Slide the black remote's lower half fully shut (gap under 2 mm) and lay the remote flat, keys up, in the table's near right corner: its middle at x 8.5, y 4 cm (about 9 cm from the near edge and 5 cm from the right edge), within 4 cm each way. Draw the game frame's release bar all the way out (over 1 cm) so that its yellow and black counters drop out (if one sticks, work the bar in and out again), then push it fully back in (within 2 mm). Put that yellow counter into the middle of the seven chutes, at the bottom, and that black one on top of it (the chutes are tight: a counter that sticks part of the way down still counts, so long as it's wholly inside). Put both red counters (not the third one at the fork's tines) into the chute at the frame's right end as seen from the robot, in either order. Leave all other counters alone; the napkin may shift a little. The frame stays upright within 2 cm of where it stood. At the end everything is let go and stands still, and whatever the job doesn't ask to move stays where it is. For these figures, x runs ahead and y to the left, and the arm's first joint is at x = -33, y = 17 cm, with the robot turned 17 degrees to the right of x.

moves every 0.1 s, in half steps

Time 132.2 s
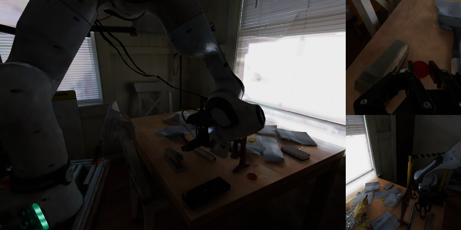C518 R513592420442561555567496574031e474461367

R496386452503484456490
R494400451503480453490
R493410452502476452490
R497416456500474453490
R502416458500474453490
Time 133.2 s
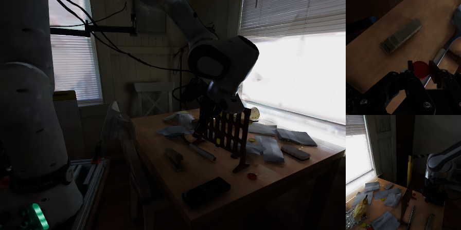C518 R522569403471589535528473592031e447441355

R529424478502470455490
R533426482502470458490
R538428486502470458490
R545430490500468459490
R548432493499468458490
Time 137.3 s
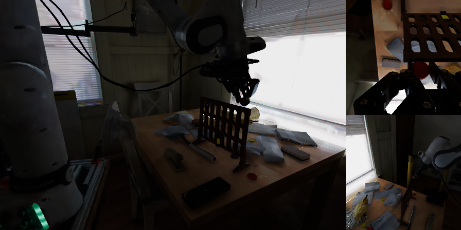C518 R564540405537590524445500584031e439438352

hold
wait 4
R503502500499500499490
R503506500
R501510499497500500490
R501512499
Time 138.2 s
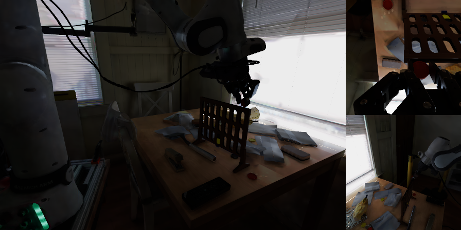C518 R564541405537590524446500584031e440438353

R504510501
R506508503
R509506505
R510504507
R506506503499500501490
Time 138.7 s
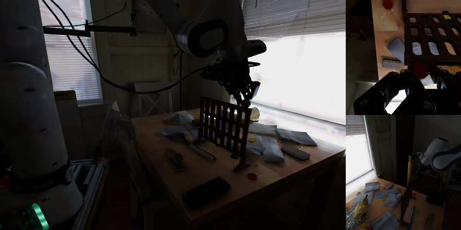C518 R565542405537590523445501584031e441438354

R499510499
R496510496
R494510494
R494510494
R494510494
R494510494
R494510494
R494510494
R496510496
R494510494
R496510496
R497504497
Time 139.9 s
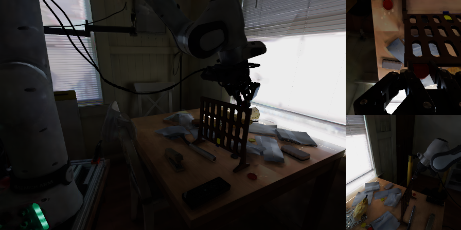C518 R565543405537590523445501584031e442439354

R497502497
R497502497
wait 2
R499500499499500501514
R499500499499500501514
R499500499499500501514
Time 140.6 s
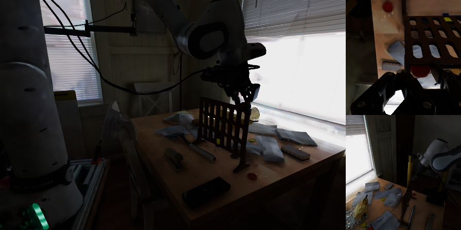C518 R565545404536591523446500584043e442439354

R503492503500500500505
R503490506
R503490506
R503490506
R503490506
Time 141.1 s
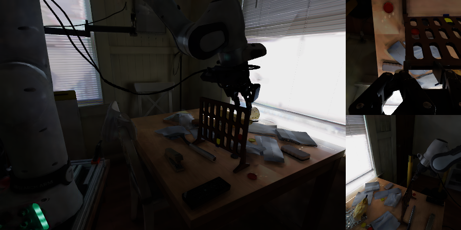C518 R565545404535591522445501584045e442439354

R503490506
R503490506
R502490504
R500494503
R500496500
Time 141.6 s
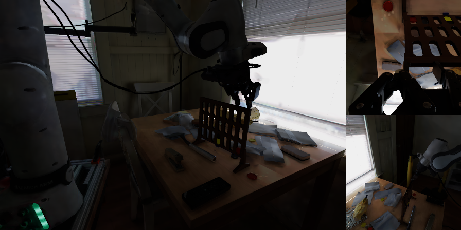C518 R565544405536591523445501584045e442439354

hold
hold
R495472485502508507500
R494444469503516511500
R497444448506526520500
R501454432508532524500
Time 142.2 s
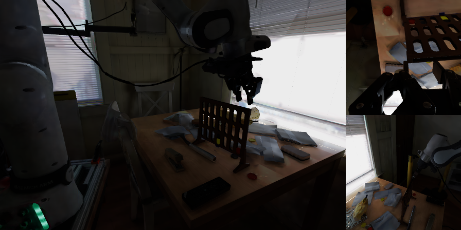C518 R565538401531593521453495588045e440438352

R505478428509536528500
R509496432511538529500
R510510443512540531500
R514518453514540532500
R519528460514540532500
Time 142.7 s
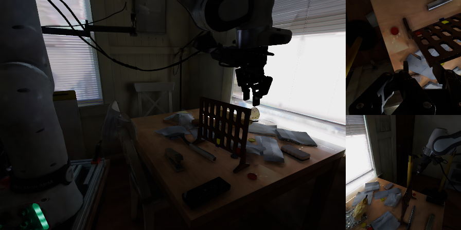C518 R564536388517596521478483596045e441438350

R523536464514540532500
R526544470514540532500
R526550472514540532500
R528554477514540532500
R528558479515540531500
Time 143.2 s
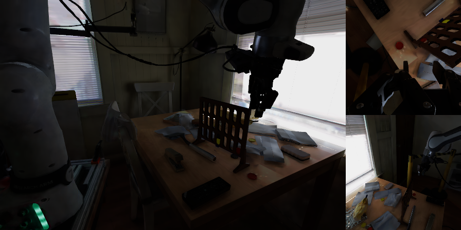C518 R565543381503597525507475596045e450441352

R528562482516540532500
R527566487515540534500
R527570489515540534500
R527574492515540534500
R528578496515538534500
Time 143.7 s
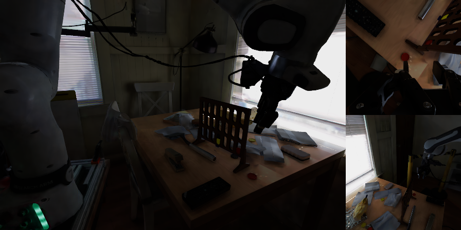C518 R566555378489593535536471589045e462448354

R530582498515538534500
R530584501515538534500
R530586503518538533500
R530588509518538533500
R530588512518538533500
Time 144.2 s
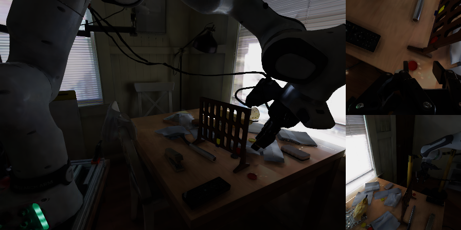C518 R567569377478586547562475575045e474458354

R530590518518536536500
R530590520519536535500
R532590525519536535500
R532590525521536536500
R527566520515526525500
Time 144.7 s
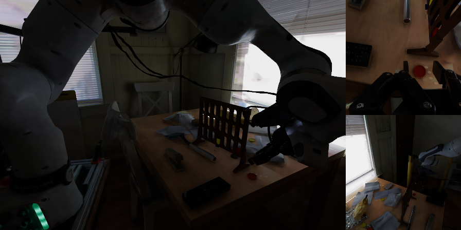C518 R569584380471574560580485557045e486471353

R529560519515522522500
R528552523515522522500
R526546525515522522500
R525538518512518517500
R522536515512516514500
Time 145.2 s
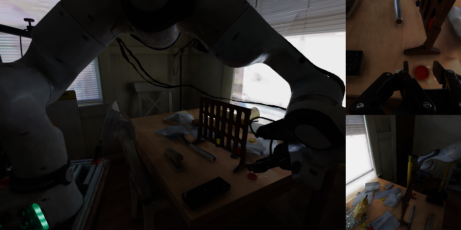C518 R570592383468566568587493548045e492481350

R522532515510514512500
R519530515510514510500
R519530515510512510500
R517530514510512510500
R516528512509512511500
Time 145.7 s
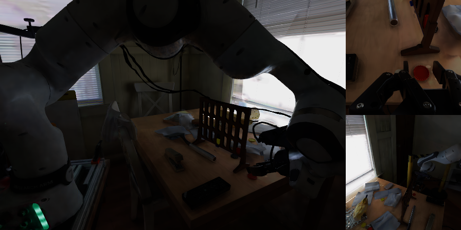C518 R571595385468561572590497543045e495486349

R517528511509514511500
R516524509507512507500
R514520508507508504500
R513514507506506503500
R513510507504506501500
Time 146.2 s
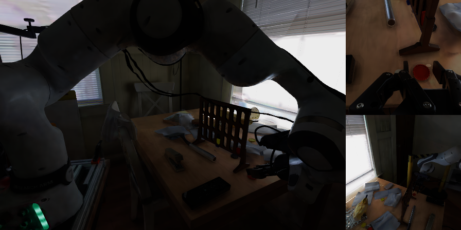C518 R572597385467559574591500541045e496490348

R513510507504506501500
R511510505504506501500
R509510503503506500500
R506508503
R504504501
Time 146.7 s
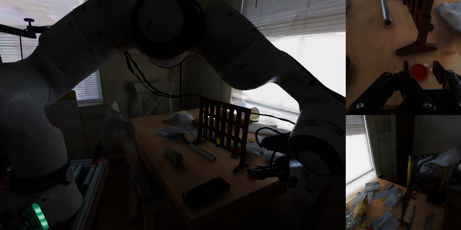C518 R573599386469557576592500538045e496491348

hold
hold
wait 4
R500512503500498500500
R497518506
R496524507
